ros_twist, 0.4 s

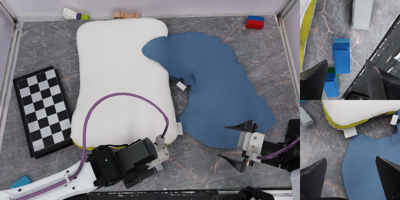R 179 -220 183, 36 85 -39, 93 -29 22, 77. L 117 50 84, 12 -28 -95, -90 -43 2, 56. Camera 57 -14 884, 34 1 -94, -2 -100 -1

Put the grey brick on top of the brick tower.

right_twist: {linear: {x: 0.000, y: 0.000, z: 0.000}, angular: {x: 0.00, y: 0.00, z: 0.00}}
right_gripper: {position: 0.078}
left_twist: {linear: {x: 0.007, y: -0.094, z: -0.006}, angular: {x: 0.00, y: -0.02, z: -0.07}}
left_gripper: {position: 0.055}
